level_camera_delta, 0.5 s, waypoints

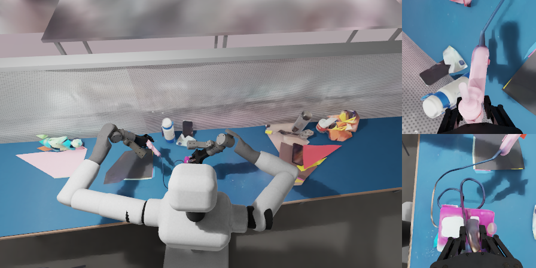R -38 1121 515, -67 74 -8, -12 0 99, 21. L -285 1133 633, 52 82 24, -65 56 -51, 32. Camera 1388, 1 85 52, 100 -1 0

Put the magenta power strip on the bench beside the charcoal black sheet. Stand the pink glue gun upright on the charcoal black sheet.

R321536454500471499479 L340545499496496516468
